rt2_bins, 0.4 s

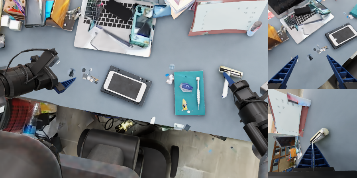R 365 -370 29, 75 44 -50, -34 -38 -86, 2. L 286 213 98, 46 -36 -81, -61 -79 0, 100. Camera 183 -169 863, 9 15 -98, 17 -98 -13

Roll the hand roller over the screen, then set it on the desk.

0 128 128 128 128 128 128 255 128 128 128 128 128 128 0
